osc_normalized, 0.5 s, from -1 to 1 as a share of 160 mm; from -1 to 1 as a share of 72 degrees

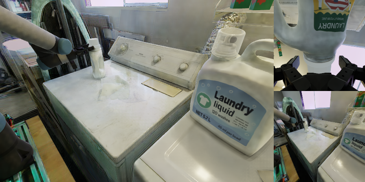R 552 252 188, 95 -24 18, 25 97 -5, 85. Camera 153 -600 421, 56 63 -54, 73 -68 -4

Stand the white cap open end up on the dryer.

[0.027, -0.008, 0.005, 0.000, 0.000, 0.000, -0.91]
